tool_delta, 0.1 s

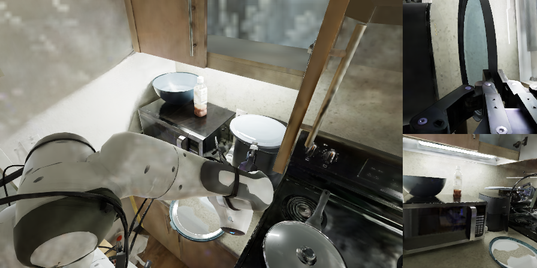R 208 518 603, 35 -13 93, 0 -99 -14, 11. Camera 883, 0 61 80, 100 0 0

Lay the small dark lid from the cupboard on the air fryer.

R484500516494499495489
